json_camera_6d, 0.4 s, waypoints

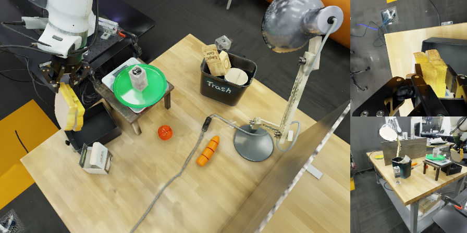R -339 -90 684, -40 63 66, 73 -22 65, 35. Camera 805, 0 -46 -89
{"arm": {"position": [-0.339, -0.090, 0.684], "rotation": [-0.557, -0.741, 0.375, 0.730, -0.221, 0.647], "gripper": 0.035}}

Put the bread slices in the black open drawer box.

{"arm": {"position": [-0.337, -0.074, 0.699], "rotation": [-0.573, -0.730, 0.373, 0.724, -0.238, 0.648], "gripper": 0.000}}
